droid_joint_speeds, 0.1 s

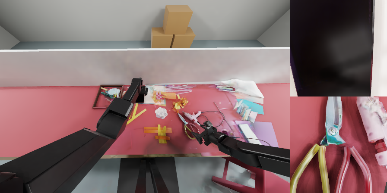R joints -1 70 78 -105 -54 -23 -7, 287 -329 74, 53 30 -79, 50 -87 1, 85. L joints 28 5 -20 53 10 12 -79, 585 70 51, 3 -4 -100, -12 -99 4, 95. Torso joints 15. Base. Camera 217 26 665, 49 0 -87, -1 -100 0

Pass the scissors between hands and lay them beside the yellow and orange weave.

[0.00, -0.10, 0.00, 0.09, 0.00, -0.02, -0.01, 0.31, -0.39, -0.35, -0.10, 0.82, 0.22, -0.48, -0.05, 0.08, 0.000, 0.000, 0.000, 0.00]
